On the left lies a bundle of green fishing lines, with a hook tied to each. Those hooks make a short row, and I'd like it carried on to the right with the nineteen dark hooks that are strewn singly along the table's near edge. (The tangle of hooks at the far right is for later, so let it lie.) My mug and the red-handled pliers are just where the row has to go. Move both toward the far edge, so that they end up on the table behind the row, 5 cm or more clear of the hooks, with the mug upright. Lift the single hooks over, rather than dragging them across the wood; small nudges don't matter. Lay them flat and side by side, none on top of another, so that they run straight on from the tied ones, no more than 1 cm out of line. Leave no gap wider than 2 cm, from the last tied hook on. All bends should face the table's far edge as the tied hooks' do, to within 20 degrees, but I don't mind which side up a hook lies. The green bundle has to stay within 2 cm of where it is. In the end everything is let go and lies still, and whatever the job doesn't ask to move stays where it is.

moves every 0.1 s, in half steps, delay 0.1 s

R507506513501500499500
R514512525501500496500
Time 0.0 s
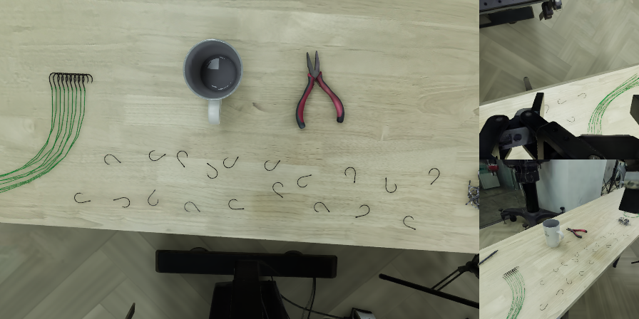C598 R451607170473596494407475526088e494501065

R527524552503500494492
R538532572504500493492
R535530572503500494494
R538532578
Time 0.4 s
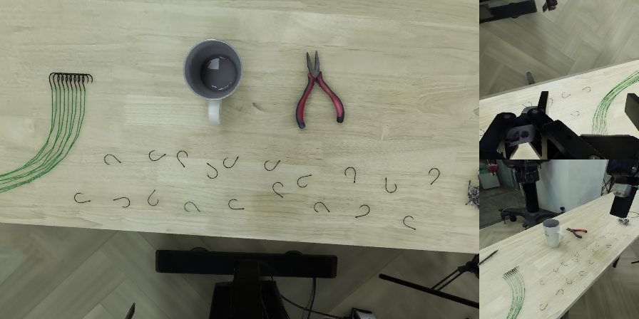C598 R455610176475597496407477527080e493499071

R540534585500498494500
R544536592500498494500
R533528575
R534530576501496496492
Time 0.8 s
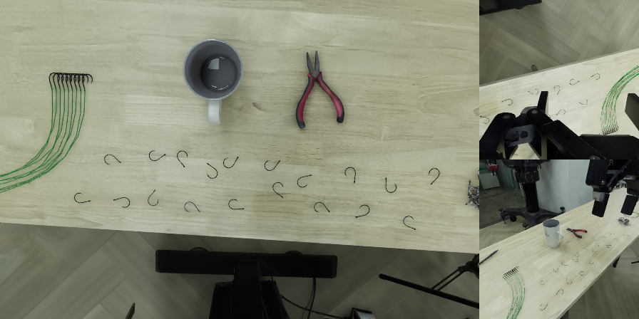C598 R460615186477597496406479528080e492497083

R535530581501496496492
R541534589503496494493
R534526571
R535530575
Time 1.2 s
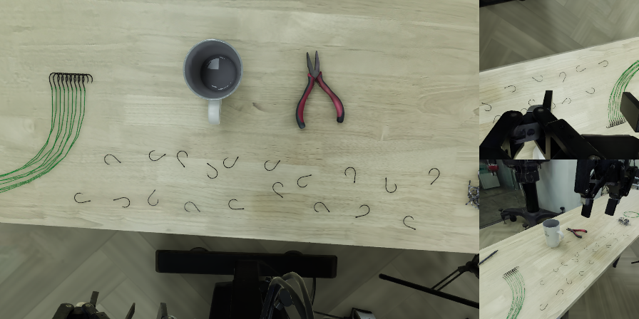C598 R465620196479598496406480527072e491497094

R538530581501498496500
R544534589503498494500
R535526572
R535530575503498497493
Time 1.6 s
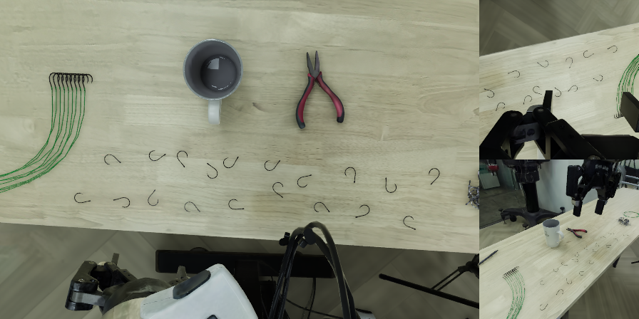C598 R470624205480598497406482527072e492498105

R538532581504498496493
R544534589504498496494
R535528572503496494500
R537530573503496494500
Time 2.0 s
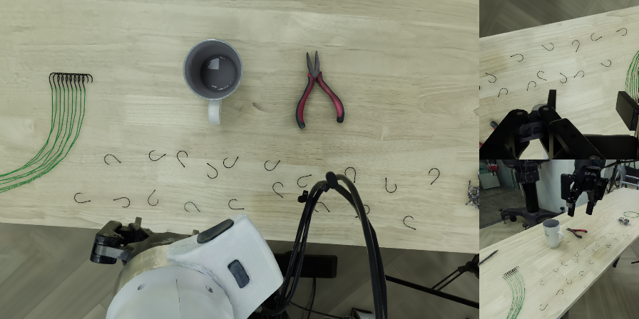C598 R475628214482598498405483528065e492500115

R538532581503496494500
R544536589503498494500
R537528573
R538532575503498497492
